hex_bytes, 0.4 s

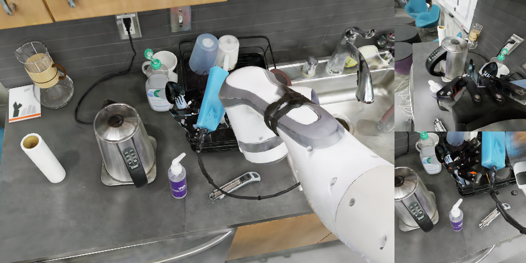R -41 726 471, -78 55 29, 24 -17 96, 17. Camera 977, 0 86 50, 100 0 0

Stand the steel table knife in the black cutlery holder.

800800800800800800FFF
